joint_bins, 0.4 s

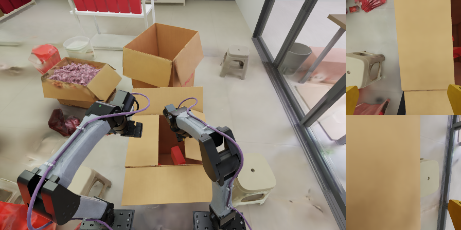R joints 29 109 83 -60 36 21, 366 -142 108, 32 -49 -81, 2 -85 53, 93. L joints -18 82 81 -70 -13 -14, 303 169 218, 38 11 -92, -2 -99 -12, 93. Camera -104 -51 815, 64 2 -77, 2 -100 -1

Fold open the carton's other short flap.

104 100 124 133 111 98 255 104 156 129 135 113 104 255
